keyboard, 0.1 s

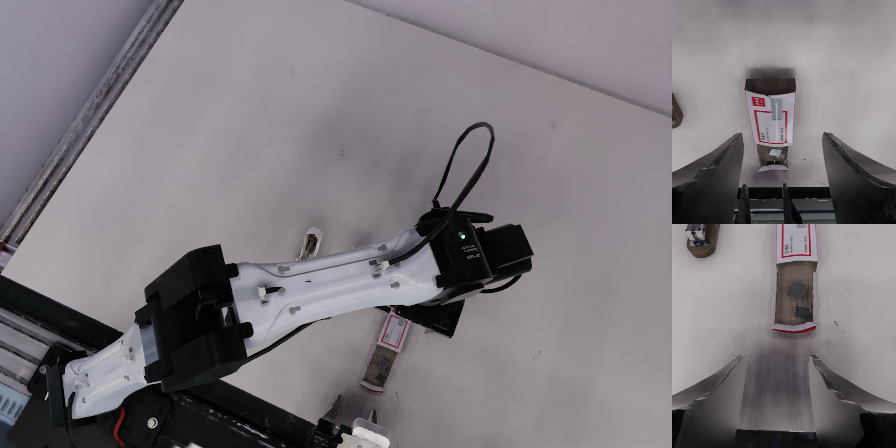R 31 724 -32, 34 35 87, 93 2 -37, 45. L 109 706 97, 3 100 6, 92 0 -38, 54. Camera 759, 1 95 31, 100 -1 0

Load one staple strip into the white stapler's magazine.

R> d1 f1 L> d1 e6 x5
